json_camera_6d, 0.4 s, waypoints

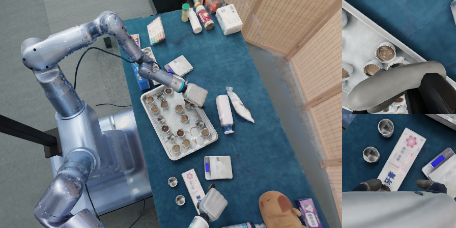R 142 343 897, -24 10 96, 61 -76 23, 63, tips -13 90 123, -25 143 142, -31 77 83, -45 60 77, -63 68 61. L 111 -49 1049, -7 46 89, 91 39 -13, 40, tips 13 93 120, 28 129 139, 32 74 89, 50 64 80, 65 80 68. Camera 1062, 0 -31 -95
{"right": {"position": [0.142, 0.343, 0.897], "rotation": [-0.755, -0.644, -0.120, 0.609, -0.758, 0.234], "gripper": 0.063, "thumb": [-0.013, 0.090, 0.123], "index": [-0.025, 0.143, 0.142], "middle": [-0.031, 0.077, 0.083], "ring": [-0.045, 0.060, 0.077], "little": [-0.063, 0.068, 0.061]}, "left": {"position": [0.111, -0.049, 1.049], "rotation": [0.410, -0.796, 0.445, 0.909, 0.394, -0.132], "gripper": 0.040, "thumb": [0.013, 0.093, 0.120], "index": [0.028, 0.129, 0.139], "middle": [0.032, 0.074, 0.089], "ring": [0.050, 0.064, 0.080], "little": [0.065, 0.080, 0.068]}}

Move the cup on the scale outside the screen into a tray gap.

{"right": {"position": [0.140, 0.373, 0.892], "rotation": [-0.733, -0.668, -0.126, 0.632, -0.738, 0.236], "gripper": 0.070, "thumb": [-0.013, 0.090, 0.123], "index": [-0.025, 0.143, 0.142], "middle": [-0.031, 0.077, 0.083], "ring": [-0.045, 0.060, 0.077], "little": [-0.063, 0.068, 0.061]}, "left": {"position": [0.115, -0.024, 1.052], "rotation": [0.436, -0.785, 0.440, 0.897, 0.420, -0.139], "gripper": 0.022, "thumb": [0.013, 0.093, 0.120], "index": [0.028, 0.129, 0.139], "middle": [0.032, 0.074, 0.089], "ring": [0.050, 0.064, 0.080], "little": [0.065, 0.080, 0.068]}}
